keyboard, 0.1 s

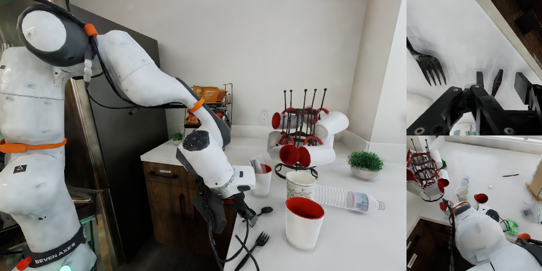R 122 413 451, 43 88 22, -46 1 89, 44. Camera 426, -1 27 96, 100 5 0

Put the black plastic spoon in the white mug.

-
